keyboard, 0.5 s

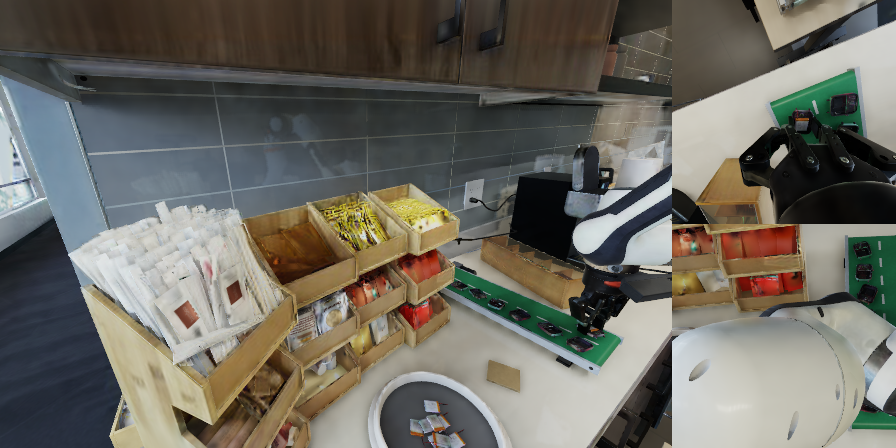R 600 475 540, 1 100 0, -99 1 -15, 36. Camera 528, -1 32 95, 100 4 0

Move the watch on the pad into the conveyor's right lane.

> x36
